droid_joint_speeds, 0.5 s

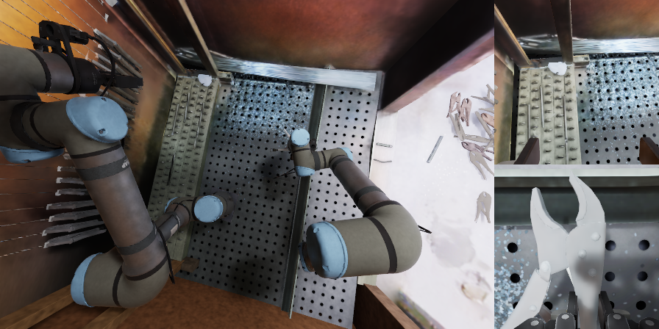R joints 114 -68 121 -144 -92 -251, 403 3 126, 1 -4 -100, -100 -8 -1, 21. L joints 109 -107 78 -87 -97 16, 370 546 718, 48 0 -88, 2 -100 1, 87. Camera 186 61 1165, 7 17 -98, 27 -95 -14

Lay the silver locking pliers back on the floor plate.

[0.49, 0.10, -0.05, -0.03, 0.06, 0.31, 1.00, 0.00, 0.00, 0.00, 0.00, 0.00, 0.00, 0.00]
